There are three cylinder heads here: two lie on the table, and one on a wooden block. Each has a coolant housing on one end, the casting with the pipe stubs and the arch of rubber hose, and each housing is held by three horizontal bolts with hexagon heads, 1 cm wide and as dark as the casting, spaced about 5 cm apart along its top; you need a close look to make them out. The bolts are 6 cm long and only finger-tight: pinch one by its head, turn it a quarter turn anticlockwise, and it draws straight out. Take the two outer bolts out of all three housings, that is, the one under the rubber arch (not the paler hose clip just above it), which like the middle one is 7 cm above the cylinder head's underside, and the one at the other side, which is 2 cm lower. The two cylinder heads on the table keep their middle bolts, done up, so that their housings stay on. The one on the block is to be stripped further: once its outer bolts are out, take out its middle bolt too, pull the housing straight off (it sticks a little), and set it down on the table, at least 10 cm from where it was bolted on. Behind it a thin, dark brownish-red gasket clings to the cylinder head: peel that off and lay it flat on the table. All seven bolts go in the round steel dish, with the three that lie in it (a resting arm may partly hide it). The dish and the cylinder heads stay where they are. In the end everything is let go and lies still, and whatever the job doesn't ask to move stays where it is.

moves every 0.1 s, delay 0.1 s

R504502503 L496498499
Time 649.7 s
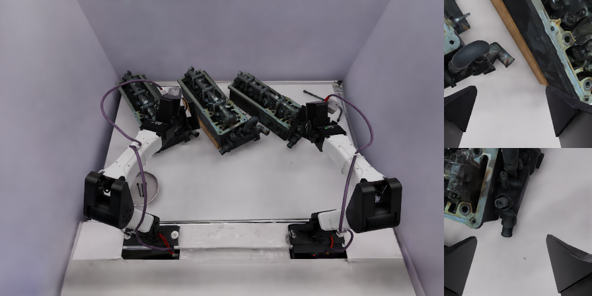C560 R584704388526568568587514453087 L466697391515566574596474503087

R507504506500499500500 L492495498
R513506513503494501500 L481487495498497500500
R519507520505489501500 L470479493498494500500
R518504524509485502500 L461469492497490500500
R513498527511481502500 L459460492498489500500
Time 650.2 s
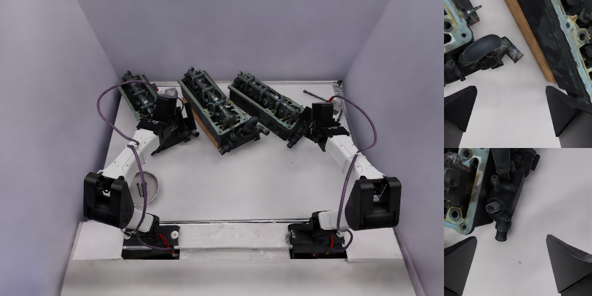C560 R589707389523569568588516455087 L460698390512570571596475509087

R506493527513479502500 L460458491498488500500
R504491526514478501488 L459464488497487500500
R504491524515478501488 L458469484495486500500
R504492523515478501491 L457471483494485500500
R501491519513483500500 L469476486496488500500
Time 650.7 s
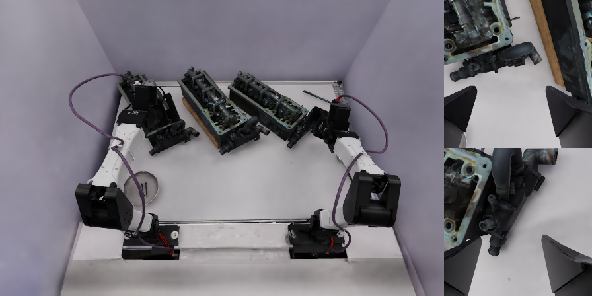C560 R595708395508563577593523472076 L445686388501573569594476525087

R500490518514483500485 L469476485497488500500
R500490517514482500485 L466478483496487500500
R504491517515480500489 L458474482496484500500
R504491515513484499500 L467476487498487501500
R502492513514483499484 L468478485497488501500
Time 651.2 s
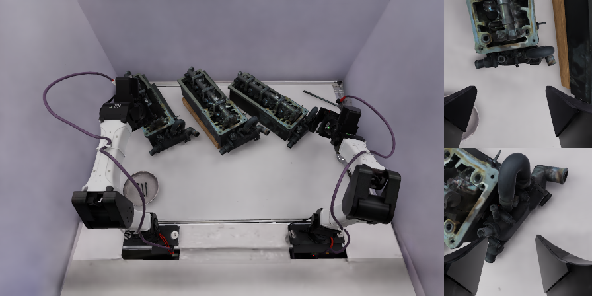C560 R598709398493555583595529489060 L433678384491576564588477540087

R500491512515482499484 L468482483495488501500
R502492513516481500488 L461479481495486501500
R506495512518479500484 L457478481496484501500
R505496513520476500485 L458480479495485501500
R500494511518479499489 L470488483495489501500
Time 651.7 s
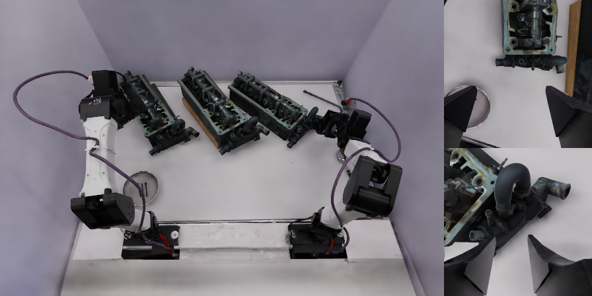C560 R601710401479546586594532506036 L420670379481578560581478554087

R499494511520477499491 L474489485496492501500
R499494510522476499492 L477490487496495500500
R501498511524473499494 L479490489497496500500
R503502510524473499500 L482490493
R503499509526472499500 L493495495
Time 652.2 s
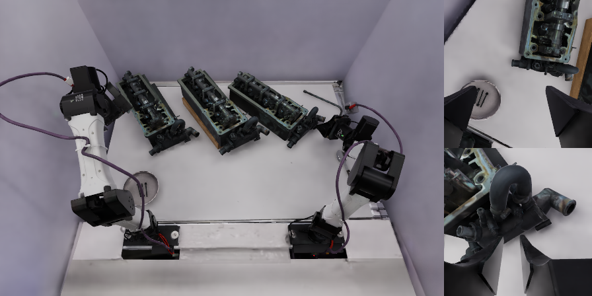C560 R604716403459531586589535530022 L410665374473579555574480565087

R503493510528471498500 L498497497
R506488510528473496500 L499497499
R506486508526476495500 L498496500
R502485504522481494500 L498496500
R500487504518484495500 L498496500
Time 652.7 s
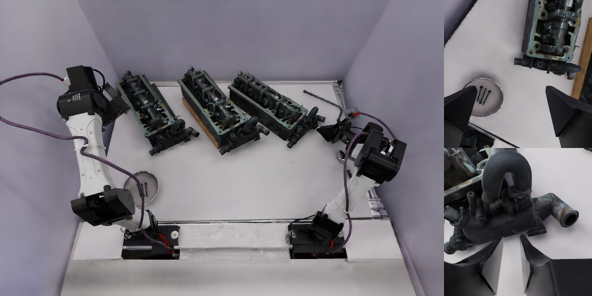C560 R606722404438513577577530557022 L409665373474580553574481564087

R499491504515486495500 L498497500
R500492506512489496500 L498498500
R499494507509492497500
R497493507507494497500
R497492507506496498500
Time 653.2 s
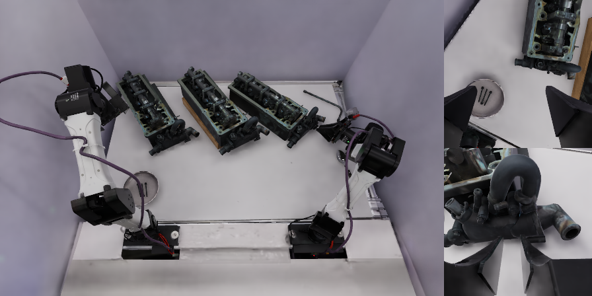C560 R606722405430506571570522568022 L408664373474580554575481564087

R497492508505496498500
R497493508505497498500
R497494507504497498500
R496494506504497498500
R496494506503497498500
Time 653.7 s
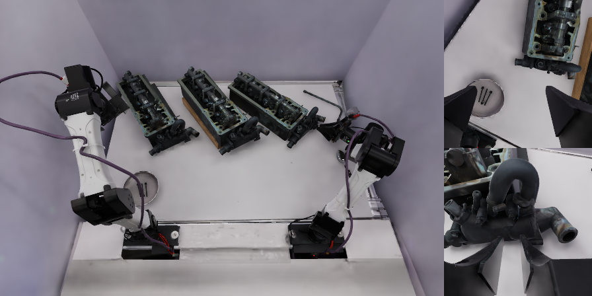C560 R606721406430505571570520568022 L408664373474580554575481564087

R496495506503497498500
R497495506503497498500
R497495505503497498500
R498498502502498499500
hold
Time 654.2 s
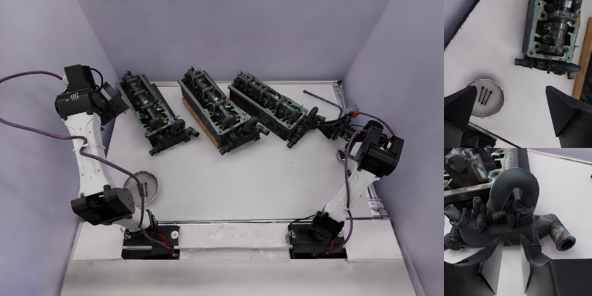C560 R605719407428504570569518570022 L408664373474580554575481564087

R499502499
hold
hold
hold
hold
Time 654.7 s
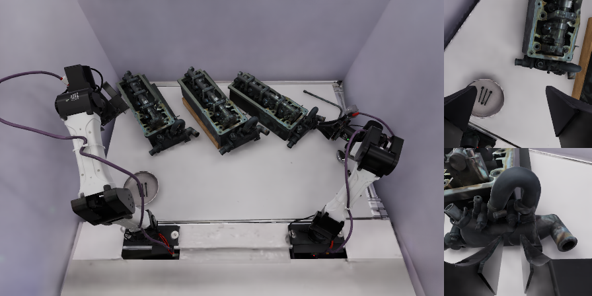C560 R605720407428504569569518571022 L408664373474580554575481564087

hold
hold
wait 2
R498501501500499500500
R497501503
R495501505500498499500
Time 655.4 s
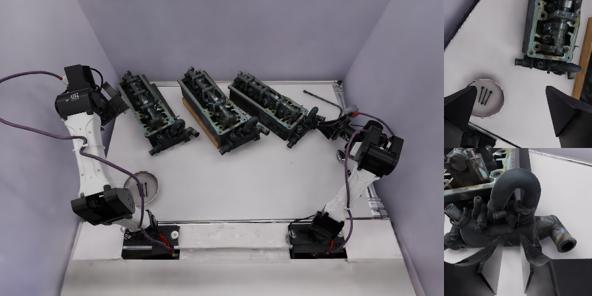C560 R605720407428504569568517571022 L408664373474580554575481564087

R494500507
R495499507
R496500506
R497502505
R499502506
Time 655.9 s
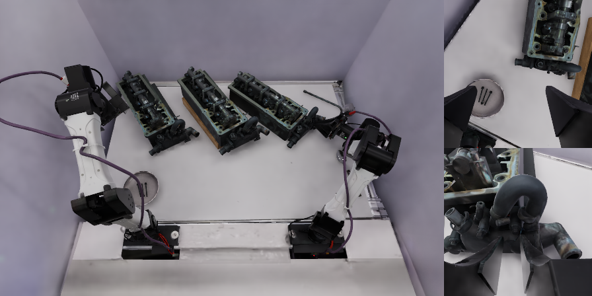C560 R602719409426504567566514573022 L408664373474580554575481564087

R500502506
R500501507
R501501506
R501501506
R501501506
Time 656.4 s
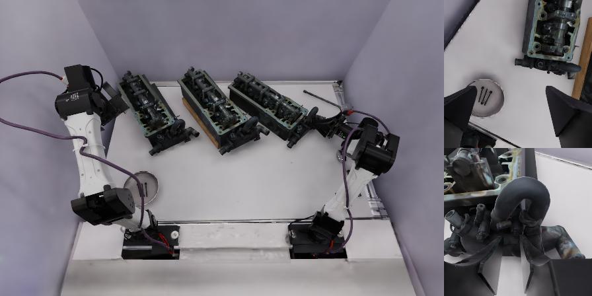C560 R601719409425504566566514574022 L408664373474580554575481564087

R501501507
R500501507
R500501507
R500501506
R500501506
R500501506
R500501506
R500501506
R500501504
R503501500
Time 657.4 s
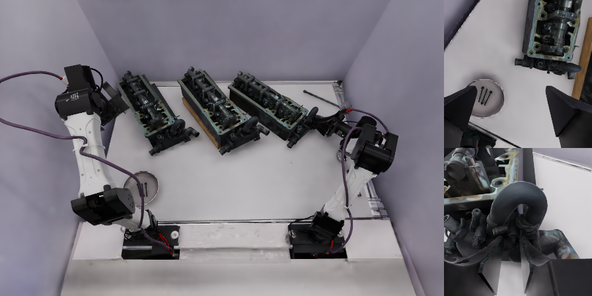C560 R600719412426504567567514573022 L408664373474580554575481564087

R503501497
R503501497
R503500497
R503500498
R501500498
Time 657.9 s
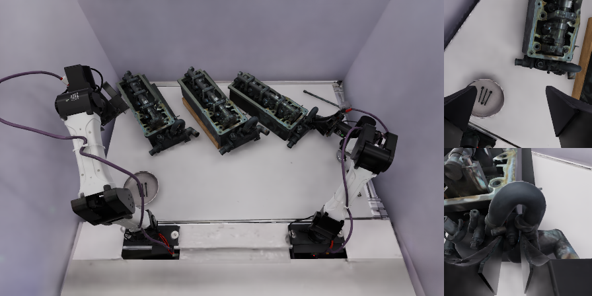C560 R600720412426504567567516572022 L408664373474580554575481564087

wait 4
R501499498
R502499498
R502499498501500500500
R503499499
R502499499
hold
hold
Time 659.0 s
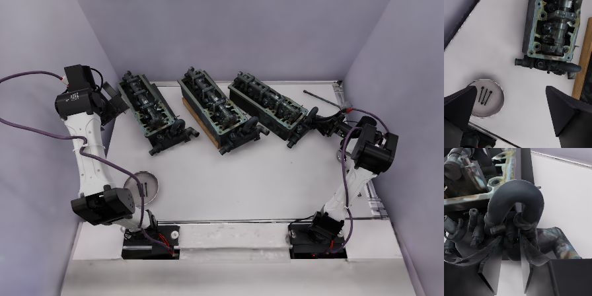C560 R601720412427504568567517572022 L408664373474580554575481564087

hold
hold
hold
hold
hold
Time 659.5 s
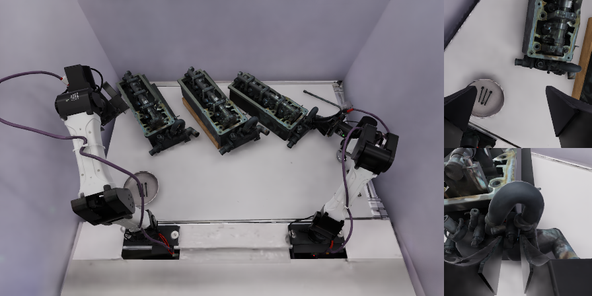C560 R601719412426504567567515573022 L408664373474580554575481564087

hold
hold
hold
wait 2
R500500500500501500478
R500500500500501500478
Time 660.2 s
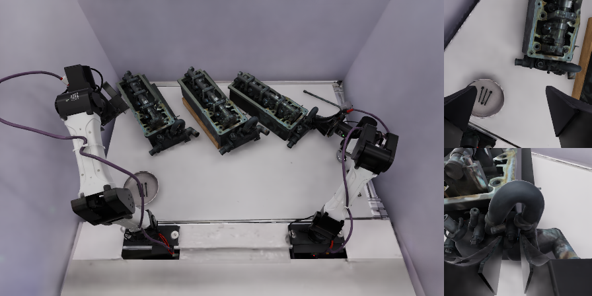C560 R601719412426504567567515573018 L408664373474580554575481564087

R500500500500501500486
R498500499500500500490
R498500499502500498490
R498500499503500497490
R498500498507500493490
R498500498512499489490
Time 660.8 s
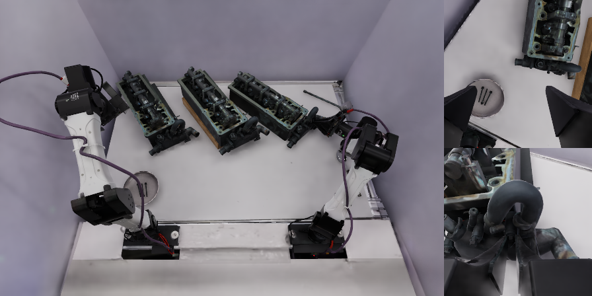C560 R601720412427504568568514572011 L408664373474580554575481564087

R498500497517499484490
R498500497520499481490
R499500497522500479491
R499500497522500479491
R499501497521500479491
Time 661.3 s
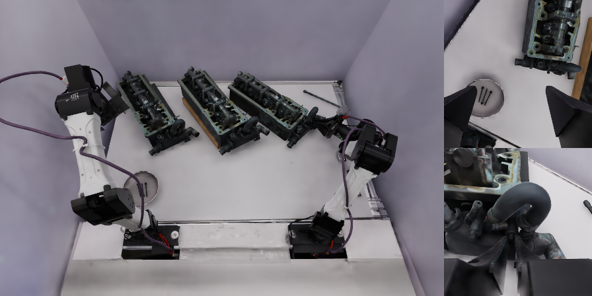C560 R601720411426503567567487573010 L408664373474580554575481564087

R499500497521500479491
R499501497521500479491
R499501497521500479491
R498501497521500479491
R498501497520500479491
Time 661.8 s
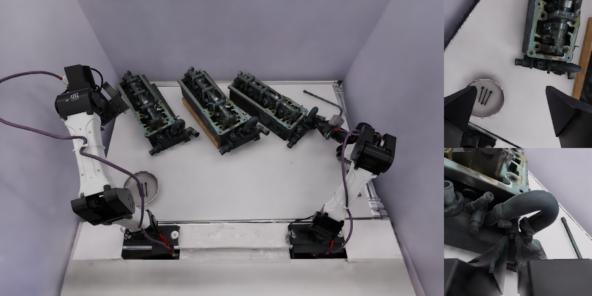C560 R600720410426503567558451565010 L408664373474580554575481564087

R498502497520500480491
R499502497520500480491
R499502497520500480491
R499502498521499479491
R498502498522499479491
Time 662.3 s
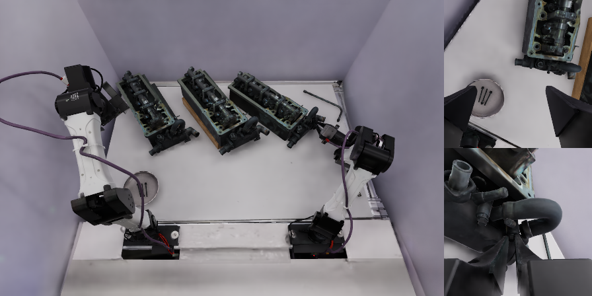C560 R600721410427503568543425550009 L408664373474580554575481564087

R499503498522498478491
R499503498523498478491
R499503499523498478491
R498503499520499481491
R498502499516499484491
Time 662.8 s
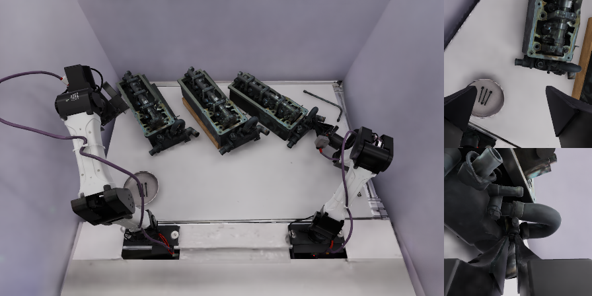C560 R600722409427504568522407529009 L408664373474580554575481564087

R499502499511500490491
R500502499506500494491
R500501500503500497491
hold
hold
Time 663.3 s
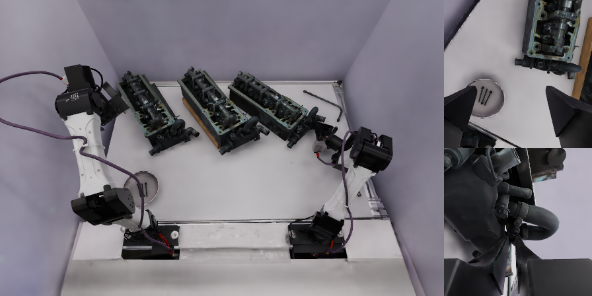C560 R600722409427504568512402518009 L408664373474580554575481564087

R501499498
R503498496
R507497492
R510495489
R513494485496499503491
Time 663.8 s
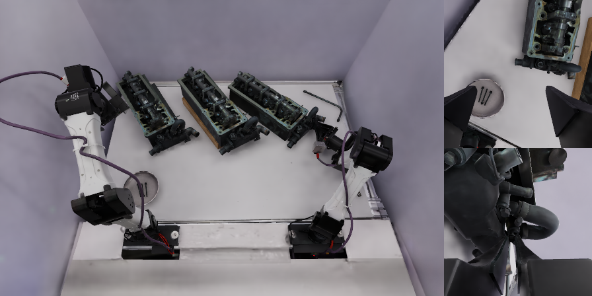C560 R601722408427504568511402517009 L408664373474580554575481564087

R516493483493499506491
R516492483489499510491
R515491483487499513491
R514489483487499512491
R513488483488499511491
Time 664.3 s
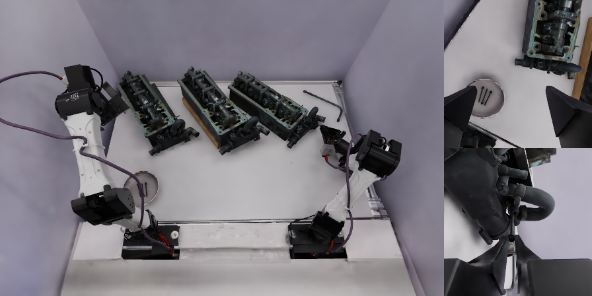C560 R607722403427504569517404523009 L408664373474580554575481564087

R508479483491500509491
R503470483495501507491
R492460481498502507491
R484453481498502508491
R472449479498500508491
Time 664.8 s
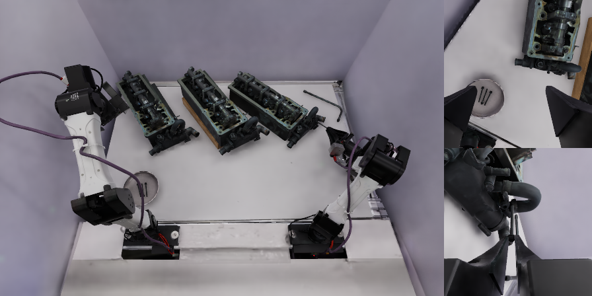C560 R610715396429503570527409531009 L408664373474580554575481564087

R465446480499499508491
R459457482498497507491
R454472484495494508491
R455484486493493508491
R457492487492493508491
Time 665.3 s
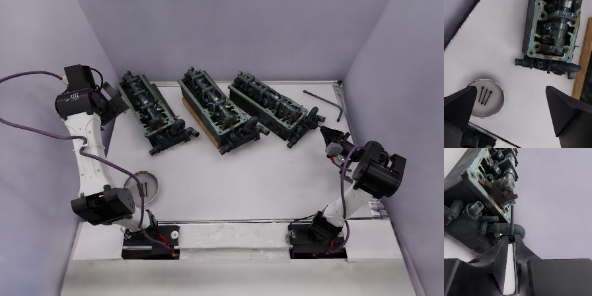C560 R596701388425499566531411534009 L408664373474580554575481564087

R457496487492493507491
R456500487491492507491
R468500491493495505491
R468502491492495505491
R467506490491494505491
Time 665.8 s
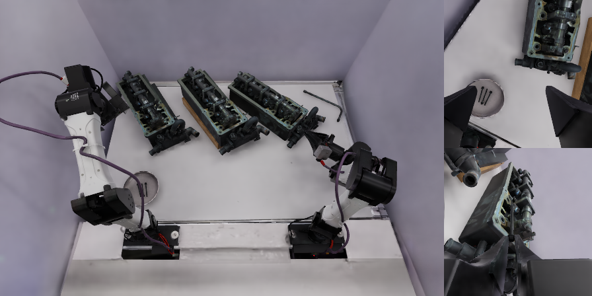C560 R579700382417499556531415543010 L408664373474580554575481564087

R459509487490492505491
R468507490491494504491
R468507490491495504491
R467507490490495504491
R459509486489493504491
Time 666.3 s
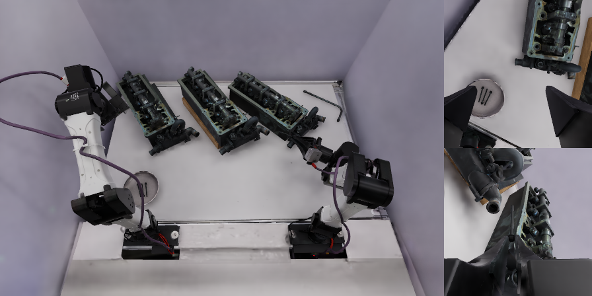C560 R566703377412500547528419552010 L408664373474580554575481564087

R468507489490494503491
R470507489490495503491
R469508489490495502491
R460510485488494503491
R468508488490495502491
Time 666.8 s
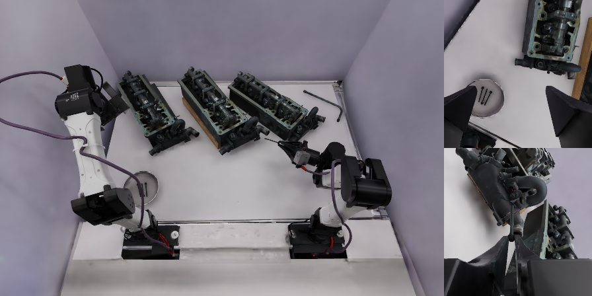C560 R552706372407501536523425562010 L408664373474580554575481564087

R469507489490496502491
R469507489489497501491
R461509485488495501491
R469508488489497501491
R470507490489498500491
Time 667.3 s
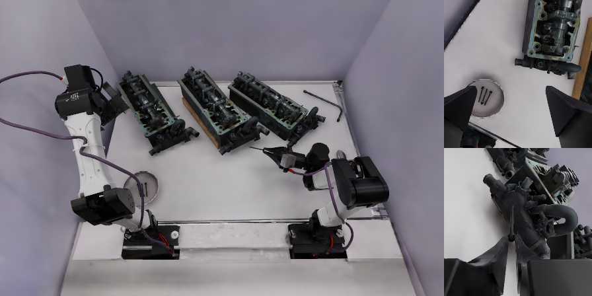C560 R538709366403503526517431570010 L408664373474580554575481564087

R468508490488498500491
R460510487487496499491
R469507491490497500491
R469506496489498499491
R466504499489499499491
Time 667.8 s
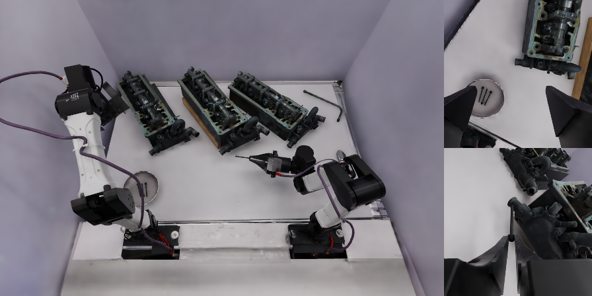C560 R525712359402506518510439578010 L408664373474580554575481564087

R456501497489497498491
R464501498491498498491
R465503500490500498491
R464504501490500497491
R455503498489499497491
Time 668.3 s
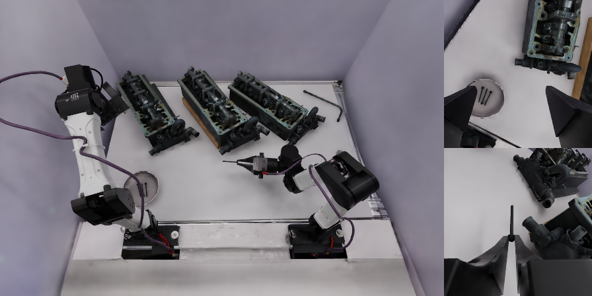C560 R512713355401510511504446584010 L408664373474580554575481564087

R464500499491499498491
R464499500491500497491
R462500500490500497491
R453499498489499496491
R462499498491499497491
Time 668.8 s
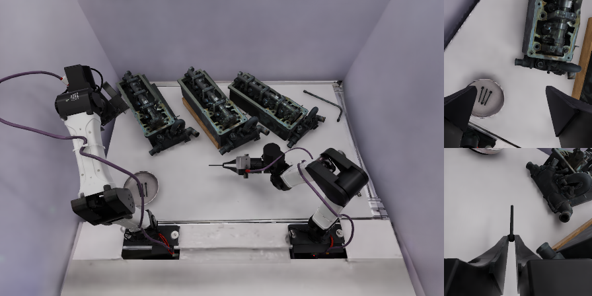C560 R498714353401514505498454589010 L408664373474580554575481564087

R463499498490500496491
R462499498490501496491
R453498497490500496491
R461497497492500497491
R462498497491501496491
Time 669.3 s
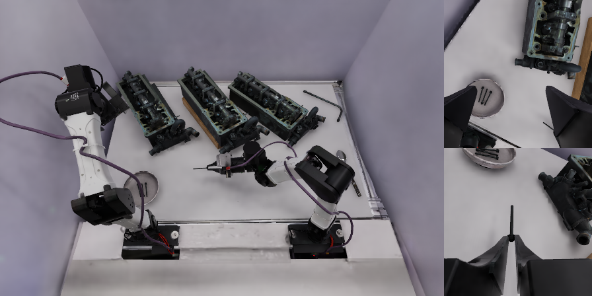C560 R483715350402518500493462592010 L408664373474580554575481564087

R462497497491502495491
R453495496490501495491
R461494495492501497491
R462497495492501496491
R462499494491502495491
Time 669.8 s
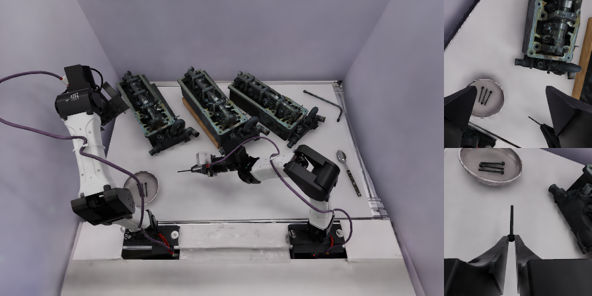C560 R469715348403523497490470595010 L408664373474580554575481564087

R453497493491502495491
R461494493492501497491
R462496492492502496491
R462498492491502495491
R453498492491503495491
